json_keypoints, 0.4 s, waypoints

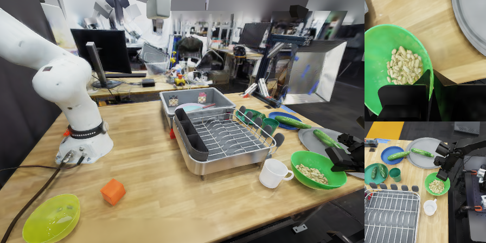R 280 -64 65, 30 10 -95, -31 -93 -20, 2. Camera 113 576 493, 79 -25 -56, -29 -96 2
{"arm": {"points": [243.8, -76.1, 178.4, 283.2, -53.4, 66.8, 276.4, -73.7, 62.4]}}

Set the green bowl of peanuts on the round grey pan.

{"arm": {"points": [263.4, -114.6, 226.2, 305.5, -99.0, 114.4, 296.4, -116.4, 110.4]}}
